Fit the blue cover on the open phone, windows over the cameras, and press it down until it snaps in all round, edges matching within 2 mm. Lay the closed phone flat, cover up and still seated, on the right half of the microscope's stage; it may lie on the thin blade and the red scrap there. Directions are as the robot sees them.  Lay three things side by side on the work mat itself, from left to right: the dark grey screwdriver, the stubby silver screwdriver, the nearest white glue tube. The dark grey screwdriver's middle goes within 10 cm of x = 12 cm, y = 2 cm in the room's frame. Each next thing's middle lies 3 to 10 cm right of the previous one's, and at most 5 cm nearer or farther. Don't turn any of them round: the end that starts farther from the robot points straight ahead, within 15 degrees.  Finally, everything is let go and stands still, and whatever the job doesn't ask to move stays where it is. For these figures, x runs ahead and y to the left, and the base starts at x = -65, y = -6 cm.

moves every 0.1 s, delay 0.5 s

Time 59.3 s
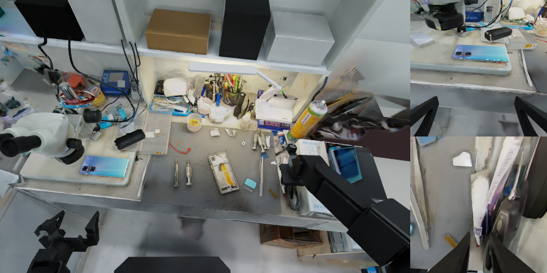C558 R587682315499600505600501501024e611596249 L419667283501537593600498500099e411656161

R499506501500500499500
R496504500500503499500
R494504500500504499500
R492503500
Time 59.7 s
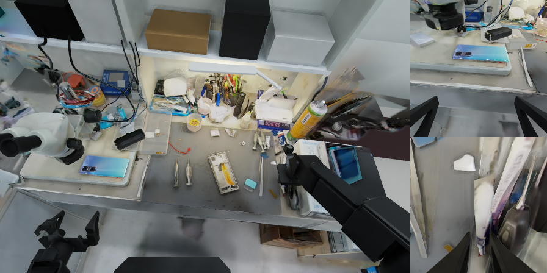C558 R587685316499600505600501500024e610598251 L419667283501537593600498500099e411656161

R494500501
R494500501501499501495
R494500501501499501495
R495500501500500501490
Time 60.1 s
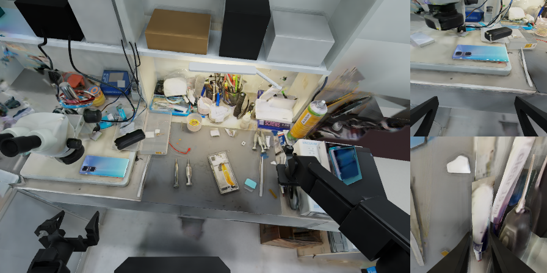C558 R587687316501600505600499496024e610599251 L419667283501537593600498500099e411656161

R495500500500499501490
R495501500500499501490
R495501499500499501495
R495501499500499501495
